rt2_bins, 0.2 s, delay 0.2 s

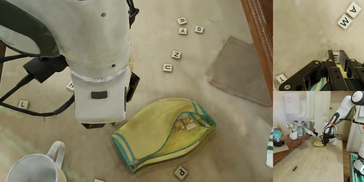R 446 -186 31, 1 -1 -100, 67 74 0, 17. Camera 503 -414 564, -2 47 -88, 100 1 -2

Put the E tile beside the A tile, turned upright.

0 128 128 128 127 127 55 255
